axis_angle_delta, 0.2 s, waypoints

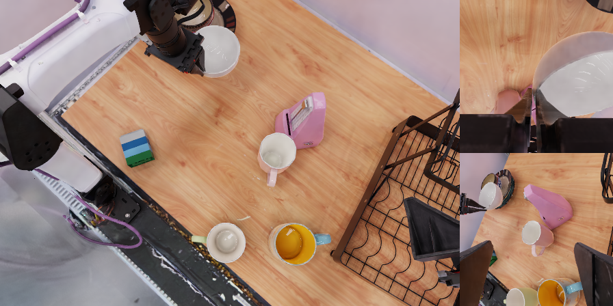R 323 -188 358, 73 62 -30, 38 -72 -58, 86. L 349 281 170, 20 3 -98, 97 14 20, 3. Camera 132 2 763, 19 17 -97, 65 -76 0

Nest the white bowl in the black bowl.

right position: 0.0 0.0 0.0; rotation: -0.07 -0.68 0.73 0.1
left position: 2.5 3.9 1.7; rotation: 0.11 -0.11 0.99 8.9; gripper: 0.0
